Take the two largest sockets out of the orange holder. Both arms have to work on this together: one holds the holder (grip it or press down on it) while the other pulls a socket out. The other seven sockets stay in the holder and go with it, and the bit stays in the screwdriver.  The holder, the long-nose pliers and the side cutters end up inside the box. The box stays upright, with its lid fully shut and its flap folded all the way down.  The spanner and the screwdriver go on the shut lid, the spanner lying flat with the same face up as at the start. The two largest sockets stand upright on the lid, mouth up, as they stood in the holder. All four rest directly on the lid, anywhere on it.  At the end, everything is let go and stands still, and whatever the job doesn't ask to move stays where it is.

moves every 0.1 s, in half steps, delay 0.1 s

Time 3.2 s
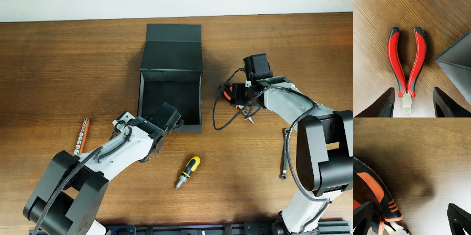C569 R559720347504594535600500491079 L470712310469592523562502578043

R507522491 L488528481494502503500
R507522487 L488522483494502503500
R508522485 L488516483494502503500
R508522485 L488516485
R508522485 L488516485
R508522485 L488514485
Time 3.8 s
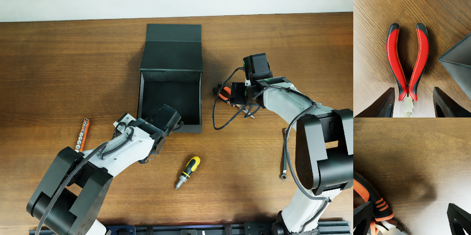C569 R559720348503593536600500491078 L469715310468592522562503578043

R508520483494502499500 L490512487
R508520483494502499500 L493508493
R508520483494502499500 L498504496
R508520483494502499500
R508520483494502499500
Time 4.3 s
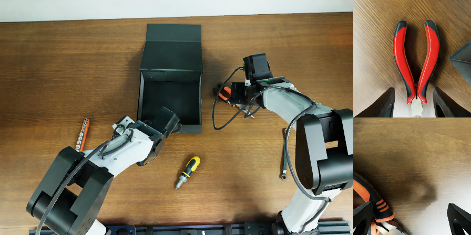C569 R559720348503593537600500491078 L468716308468592520563505578043

R508520483494502499500
R508520483494502499500 L500500500500500498460
R508520483494502499500 L500500500500500498460
R508520483494502499500 L498500500500500500481
R508520483494502499500 L498500500500500500481
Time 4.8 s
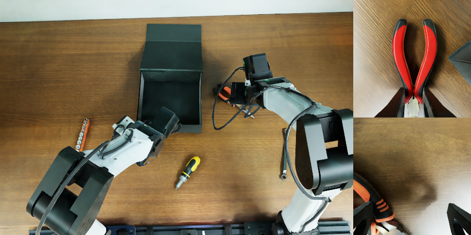C569 R559720348503593537600500491078 L468716308468593520563505578020

R508520483494502499500 L498500500500500500481
R508520483494502499500
R508520483494502499500
R508520483494502499500
R508520483494502499500
R508520483494502499500
R498490484494502499500 L495468493
R490458485494502499500 L492436483
R481448492496472498500 L495384489504520498490
R471440510506440501500 L509344509511542495490
R462438517510414503500 L537334544513566492490
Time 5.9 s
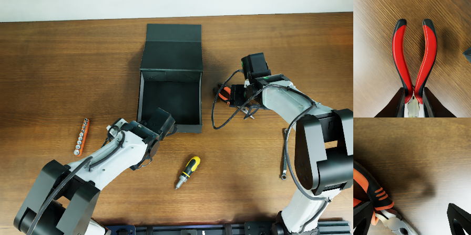C569 R559719345504595530600498495078 L465708303467593516566510574020

R454434518511400505500 L561342569513580492490
R452432522511398507500 L590398592510584497490
R454434522513398507500 L611444606506584499490
R458442521513408509500 L626478612502582502490
R463454514511418507500 L635490615502582502490
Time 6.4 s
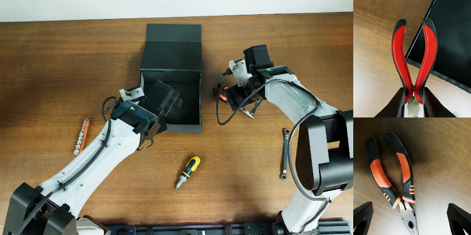C569 R552714347487596526588498548078 L477688319482593532592504539020

R471466511507438507500 L640484612504582500490
R479476509505452507500 L646480611506584497490
R487482510505470507500 L616516581506566497490
R491482509505482507500 L589552552508548497490
R495482509505490507500 L556578517504530500490
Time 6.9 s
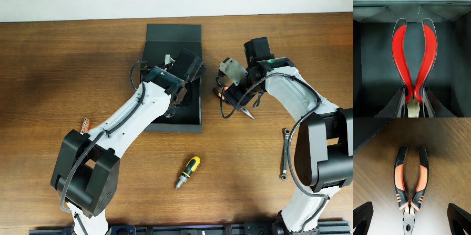C569 R548711349479595522568498573078 L498693342498593537600504497020

R497482508505492507500 L538592497500520500490
R497482508503494508500 L524586483496512502490
R497482508503496508500 L522568483496510502490
R497482508503496506500 L523542489498508500490
R496488502 L525528491500506500490
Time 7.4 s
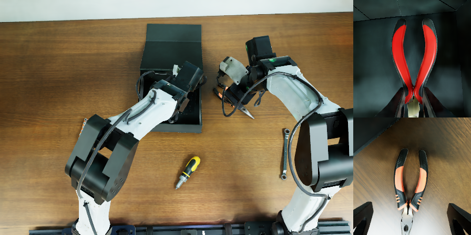C569 R548710350476595522566499575078 L501710344501593538599504489020

R498494500 L525524493
R500496500 L523526491
R500496502 L523518491
L523510491
L525502493
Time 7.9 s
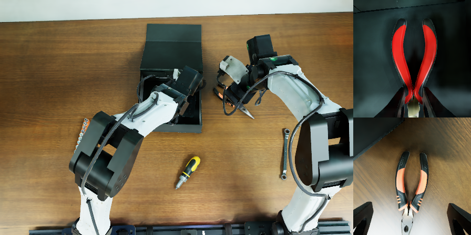C569 R547709350475594522565500576078 L501715343500593537599504489020

L525500493
L525500493
L525500493
L520500496
L512498501
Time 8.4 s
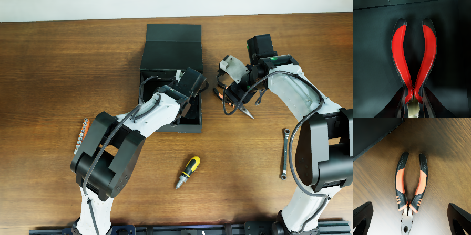C569 R547709350475594522565499576078 L503715342501593537599504487020

L506496503
L506496503
L506496503
L504496503
L504496503
L504496503
L504496503
L504496503
L502496504
L500496504
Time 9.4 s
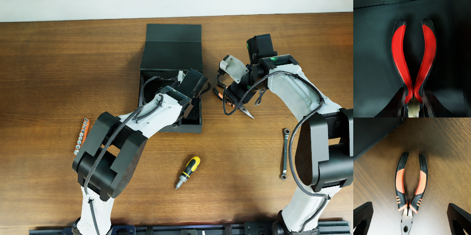C569 R547709350475594522565499576078 L504715342501593538599505486020

L500496502
L498496502
L498496502
L498496502
L498496502
L498496502
L498496502
L498496502500500500515
L498498502500500500515
L498498500500500500512
L496502498
L496502497
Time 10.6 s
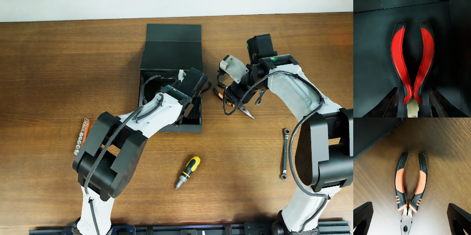C569 R547709350475594522565499576078 L505715343502592538599504486034

L498502496
R489520509500508500500 L498472496
R478540519500514502500 L498442496
R476558519500516502500 L502388504
R474578505492514501500 L510340515509500493500
R481576490490510499500 L475340511511500491500
R492572481490506497500 L437368499507500491500
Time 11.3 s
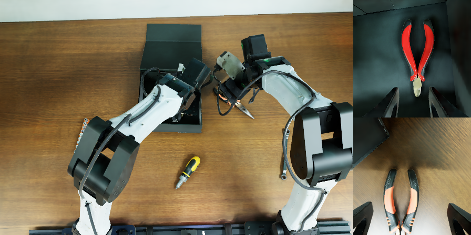C569 R545713356475593529570497571078 L503702341499594534599507486034

R495562476490504497500 L387428481496500497500
R495558476490502497500 L360470474490502501500
R495548476490500497500 L346500456484504504500
R495544474490498499500 L348512446480508504500
R495538474490498499500 L352514445480510504500
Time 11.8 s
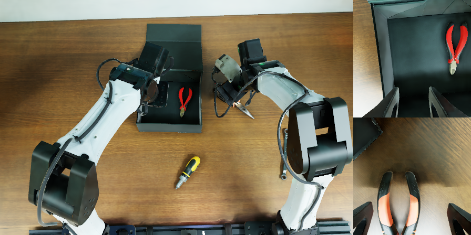C569 R544718357477593529572497569078 L478688339499595531599504491034

R495538474490498499500 L355516447482512502500
R495536474492498499500 L359528446482512502500
R495536474492498499500 L361536446482514502500
R493530479492498499500 L371546445482514502500
R495516489 L379552448482516502500
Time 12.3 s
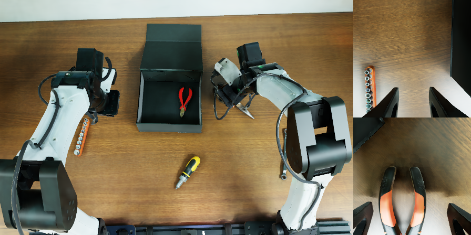C569 R544721355477594526572498569078 L446693332496598519600505493034

R498506496 L400552454484516500500
L417554460486514500500
L444552466486514498500
L462546470488512497500
L483534478490510497500
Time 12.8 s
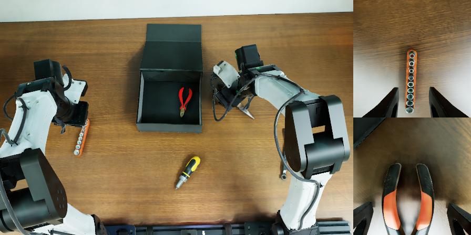C569 R544723354477594525572499570078 L426699326495599513599506489034

L496528480492508497500
L502524484494506497500
L502524484494502497500
L502524484494502497500
L504524483493502495500
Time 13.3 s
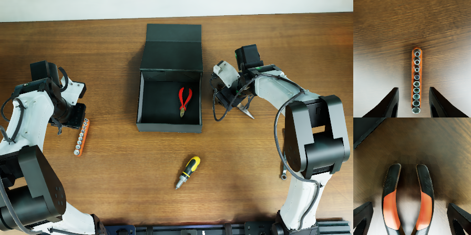C569 R544723354477594525572499570078 L424700325495599512599506486034

L502518486494500497500
L501510492
L502504496
hold
hold
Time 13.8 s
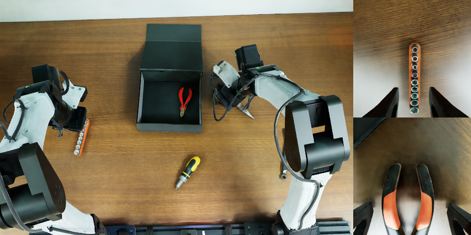C569 R544723354477594525572499570078 L425703324497600509599505486034

hold
hold
R498500500500500500460
R498500500500500500460
R498500500500500500460
R502500500500500500460
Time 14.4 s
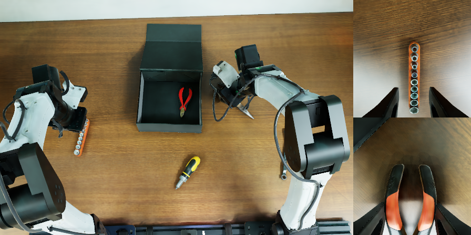C569 R544723353476594525572500570050 L425703323497600509599504486034

R502500502500500500460
R502500502500500500460
R502468502 L504520518494502501500
R502434502 L506538536486502502500
R501380506502498500490 L507550543486502504500
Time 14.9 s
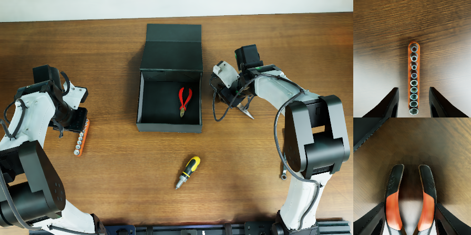C569 R544723352477595523572501570050 L425706324498600506599503485034

R496330519510494501490 L505542546493502505500
R468302536523490505490 L504528536501502508500
R438298542529486507490 L498520532505502507500
R390356521525484507490 L499512522505502507500
R356414505519484506490 L500512514503502506500
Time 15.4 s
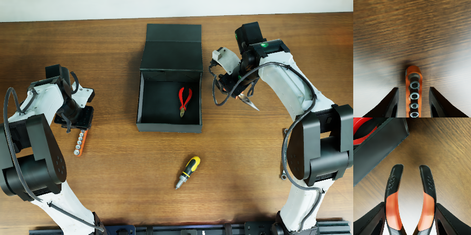C569 R539700352477596517569503573050 L426717328499600500599501485034

R342452493513488505490 L501506510501502506500
R344470494508494503490 L502504504499502506500
R350488496504498500490 L504502502499502506500
R354492495504500500490 L504500502499502506500
R383514502506502501490 L504500502499502506500
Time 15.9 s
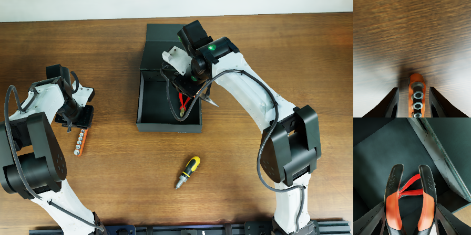C569 R505696349473595518558501581050 L425718329499600501599501485034

R412534506508502501490 L504500502499502506500
R457558513506506501490
R486572518506506499490
R505566509504506498490
R510560501
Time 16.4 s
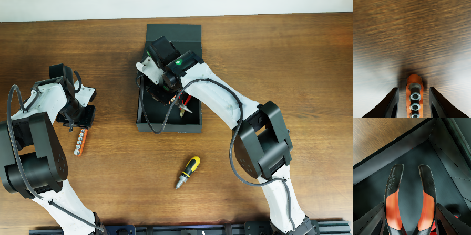C569 R490708349471593520558501582050 L426718330496600501599504484034

R508542503
R505526505
R503520508
R505520505
R505514505
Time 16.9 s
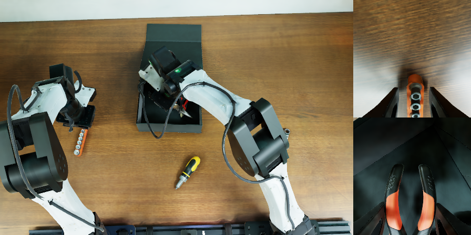C569 R490717349472594520558500581050 L426718330496600501599504484034

R506506503
R505500505
R503496508
R503494508
R503494508
R503494506
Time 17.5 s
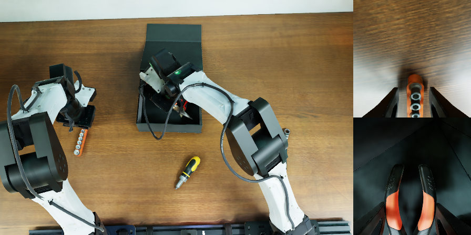C569 R491719348472594519559500581050 L426718330496600501599504484034

R501494506
R500494504
R498494504
R498494504
R498494502
R498494502
R498494502
R498494502
R498496502
R498496502
R498496502
R500496502
R500496502
R500496502
R500496502
R500496502
R498496502
R498496502
R498496502500500500514 L500500500500500500466
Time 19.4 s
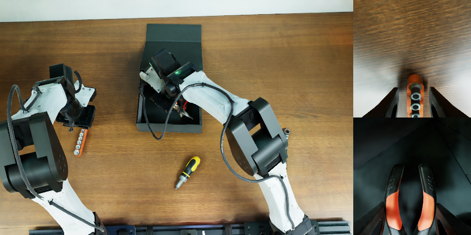C569 R491719349473594520559500581050 L426718330496600501599504484034

R500496502500500500511 L500502500500500500466
R498496502500500500509 L500500500500500500486
L500502500500500500486
L500500500500500500486
R503504496
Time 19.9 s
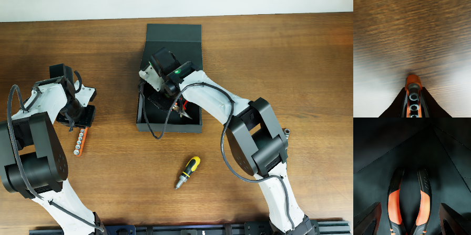C569 R490718349472594521559499581061 L426718330496600501599504484016

R503504496
R502504498
R502504498
R502504498
hold
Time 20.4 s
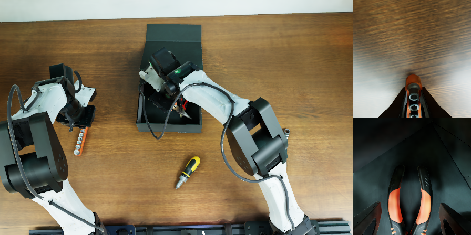C569 R491718349473594521559499581061 L426718330496600501599504484016

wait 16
L500484500500484498490
L500468498500468498490
R500470500 L507452491502444500490
R500436500 L513436488506424501490
R494382503 L526436479510412503490
R482328514511500509500 L537446459510406503490
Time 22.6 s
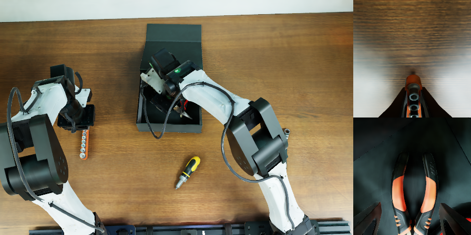C569 R493717346477596515559501581061 L427715326496600497599504509016

R466342470520496520471 L547468438506402499490
R452374419526492531471 L550480432504398500490
R451422361522488530487 L550482434506396499490
R452462335513486527500 L549482442508396501490
R460490334509488525500 L541484453508404501490
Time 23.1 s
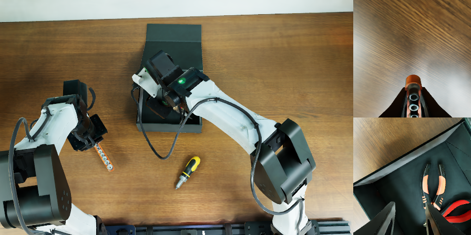C569 R486697333464590526555498584033 L436712310497600493579507561016

R465498341509490525500 L536488462508410499490
R468510351509492525500 L525504475508434499490
R469522361511492525500 L520516482508454499490
R479538388509496521500 L511520491506472499490
R488548413508498515500 L506514497504482500490
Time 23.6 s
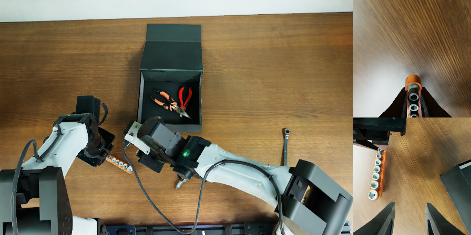C569 R477702301444578527544500590033 L441715301498600494547506588015

R496538446505502511500 L502510504504490500490
R496526464505502507500 L502512504504494498490
R498510484502504504500 L502510500
R497502492 L502504498
hold
